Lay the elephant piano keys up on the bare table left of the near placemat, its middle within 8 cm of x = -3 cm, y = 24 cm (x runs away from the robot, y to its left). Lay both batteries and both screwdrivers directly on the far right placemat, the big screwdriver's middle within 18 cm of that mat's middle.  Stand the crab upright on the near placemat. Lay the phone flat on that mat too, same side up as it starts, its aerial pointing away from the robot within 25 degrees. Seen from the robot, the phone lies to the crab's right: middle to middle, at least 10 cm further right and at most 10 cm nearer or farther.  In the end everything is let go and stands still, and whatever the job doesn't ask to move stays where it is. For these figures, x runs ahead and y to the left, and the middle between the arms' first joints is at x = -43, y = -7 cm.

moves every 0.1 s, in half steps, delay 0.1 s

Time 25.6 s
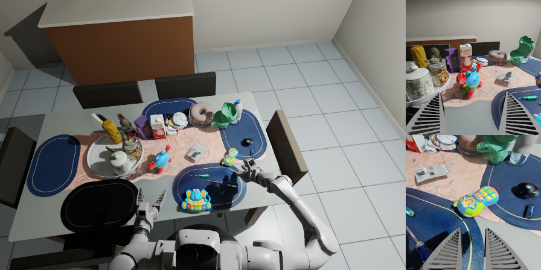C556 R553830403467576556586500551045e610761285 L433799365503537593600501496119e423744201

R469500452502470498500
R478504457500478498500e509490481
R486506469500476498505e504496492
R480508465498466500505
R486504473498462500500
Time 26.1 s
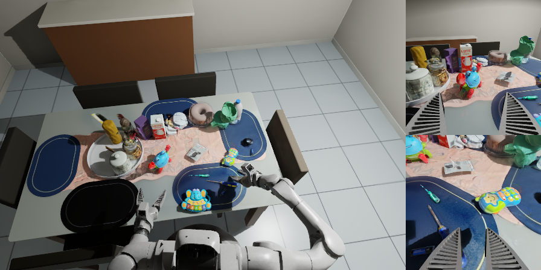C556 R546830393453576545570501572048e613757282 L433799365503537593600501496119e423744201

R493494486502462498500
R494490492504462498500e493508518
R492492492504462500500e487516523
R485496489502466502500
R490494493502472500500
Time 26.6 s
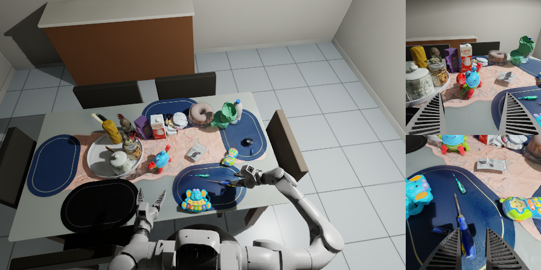C556 R544830389442576528544500590048e613757285 L433799365503537593600501496119e423744201

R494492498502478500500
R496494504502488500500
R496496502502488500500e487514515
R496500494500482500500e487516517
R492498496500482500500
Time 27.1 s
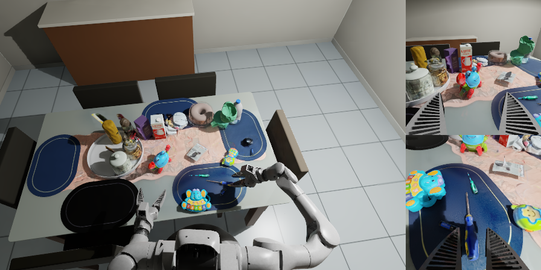C556 R543830387437576517526500597048e611759290 L433799365503537593600501496119e423744201

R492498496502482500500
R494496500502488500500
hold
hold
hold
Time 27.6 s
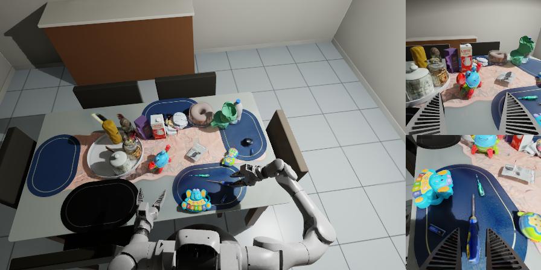C556 R541829386436576512518500598048e609760294 L433799365503537593600501496119e423744201

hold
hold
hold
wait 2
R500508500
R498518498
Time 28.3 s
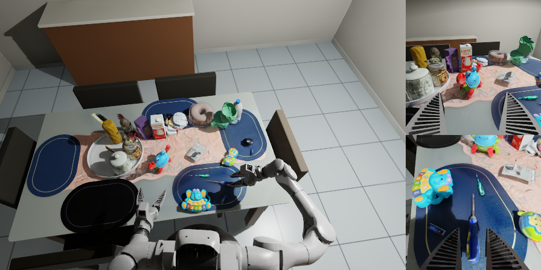C556 R542830386436576512517500598048e609760294 L433799365503537593600501496119e423744201

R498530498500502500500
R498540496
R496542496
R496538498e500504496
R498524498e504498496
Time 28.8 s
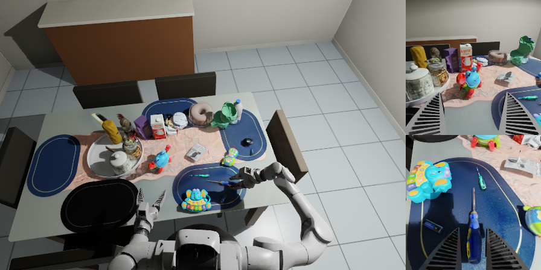C556 R540840385437577511518500598048e607763293 L433799365503537593600501496119e423744201

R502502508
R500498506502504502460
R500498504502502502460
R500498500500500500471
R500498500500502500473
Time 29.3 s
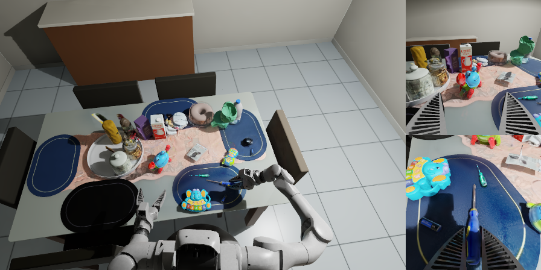C556 R541840386436576513518499598028e607763292 L433799365503537593600501496119e423744201

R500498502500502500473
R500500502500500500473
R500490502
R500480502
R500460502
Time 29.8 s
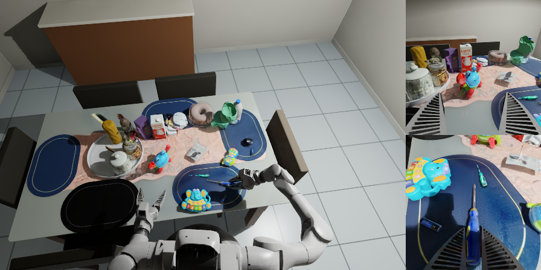C556 R541840386436576513519499598028e608762292 L433799365503537593600501496119e423744201

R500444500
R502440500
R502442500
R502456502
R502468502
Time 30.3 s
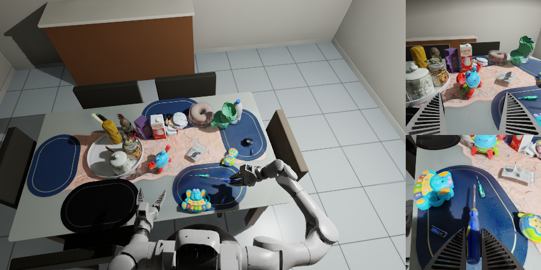C556 R541826386436576513519499598028e611757293 L433799365503537593600501496119e423744201

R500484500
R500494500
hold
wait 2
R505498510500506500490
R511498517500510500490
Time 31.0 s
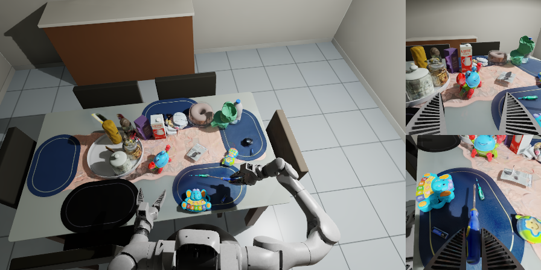C556 R541824386437576514520499598028e611756293 L433799365503537593600501496119e423744201

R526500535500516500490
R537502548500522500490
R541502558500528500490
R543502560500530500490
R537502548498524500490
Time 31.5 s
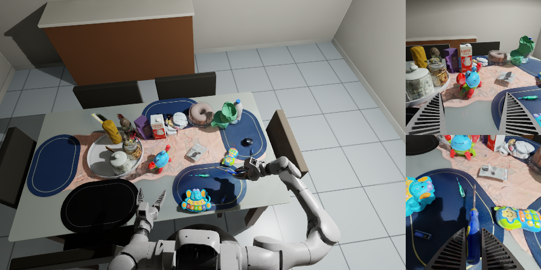C556 R550823398441576526539499592028e611756294 L433799365503537593600501496119e423744201

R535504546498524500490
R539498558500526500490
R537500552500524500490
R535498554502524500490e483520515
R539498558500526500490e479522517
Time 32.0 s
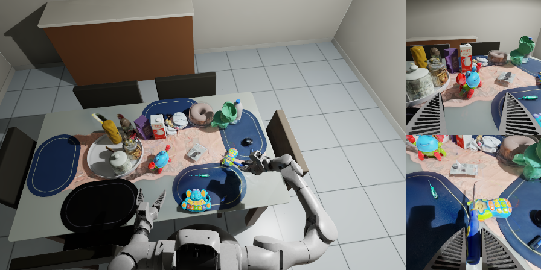C556 R559822411448576539558499582028e609758297 L433799365503537593600501496119e423744201

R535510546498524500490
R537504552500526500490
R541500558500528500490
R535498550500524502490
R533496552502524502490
